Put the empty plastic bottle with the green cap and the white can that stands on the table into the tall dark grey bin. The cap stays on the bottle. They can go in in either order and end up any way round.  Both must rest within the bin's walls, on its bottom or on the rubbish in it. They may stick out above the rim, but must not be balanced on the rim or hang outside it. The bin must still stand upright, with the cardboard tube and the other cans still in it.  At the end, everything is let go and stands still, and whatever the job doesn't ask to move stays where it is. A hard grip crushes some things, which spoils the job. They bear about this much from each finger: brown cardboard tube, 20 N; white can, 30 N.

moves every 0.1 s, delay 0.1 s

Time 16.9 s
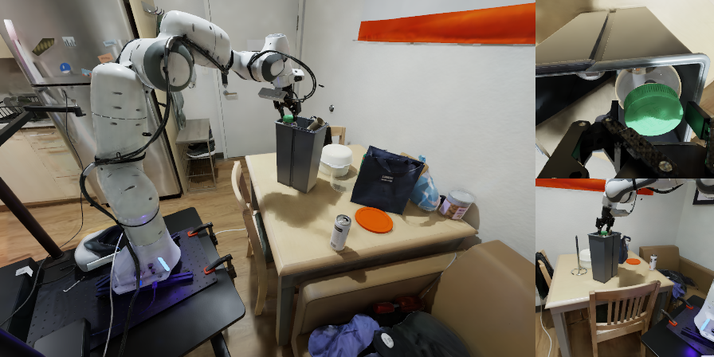C534 R527586505521595522427500568073e431517402

R502502501
R501488501
R501475501
R499462485
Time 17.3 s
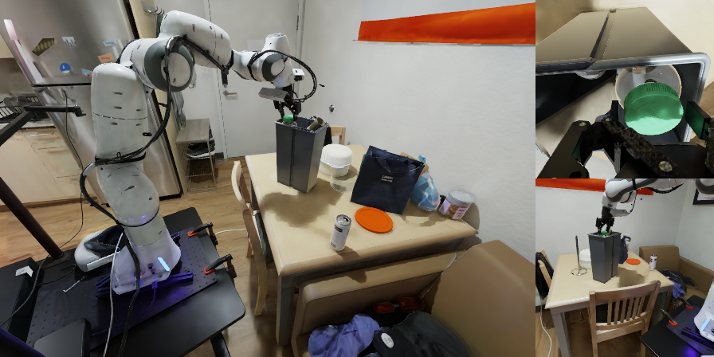C534 R527586505521595522427500568073e431517402

R497456470
R497465455500501500514
R497476447500502500514
R495487443500502500512
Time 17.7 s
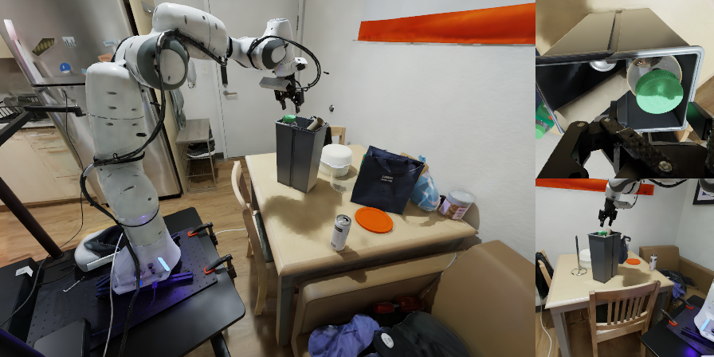C534 R528574499521595523427500568080e430515399

R492497455
R492503455500502500500
R494506454500503500500
R497508449500504499500
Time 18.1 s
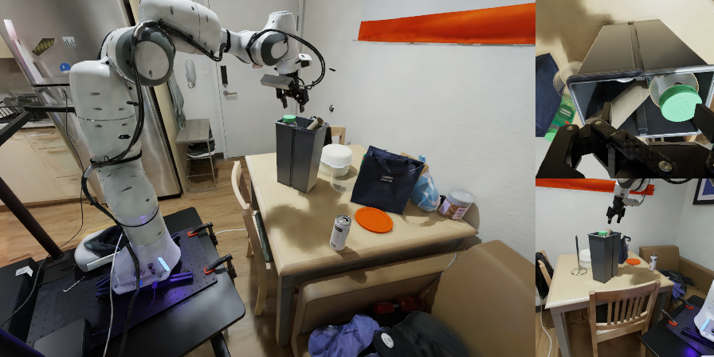C534 R530572485520596521428500570087e425512392

R497506458501503499500
R499508458502504498500
R500510458502504498500
R502513453502505497500
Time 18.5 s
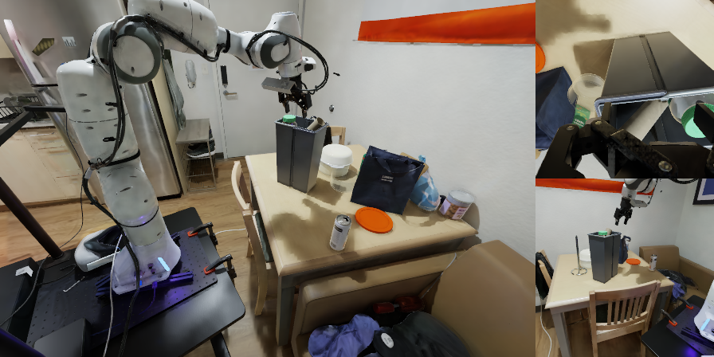C534 R531574474520596520431499572087e422510388

R500511462502504497500
R501512462502504497500
R501513461502505498500
R504516456501506498500
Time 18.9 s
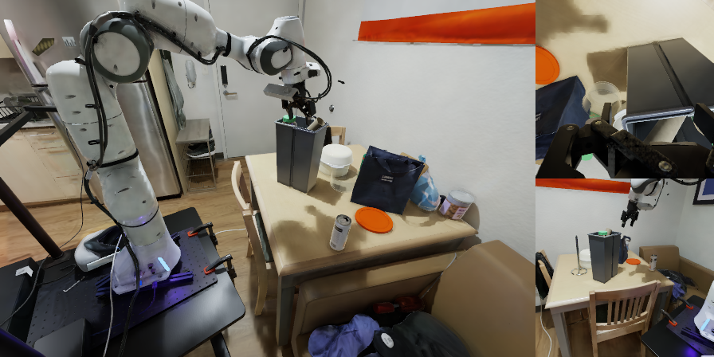C534 R534577463521596519434500575087e420509384

R502513464501505498500
R503515464502505497500
R503516463502505497500
R505519459502506497500
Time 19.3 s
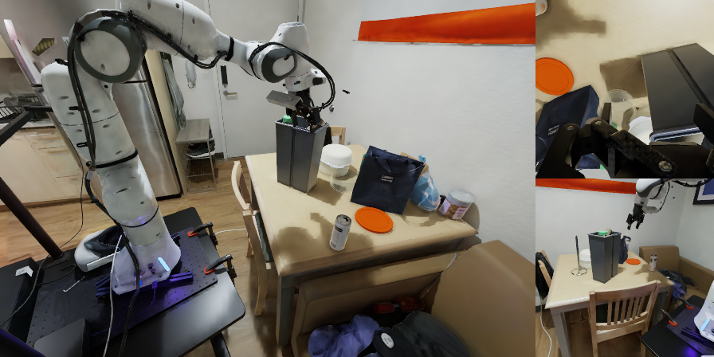C534 R537582452522596518438500578087e418508381

R502515466502505497500
R503516466502505497500
R504517465501506497500
R506520461501506497500
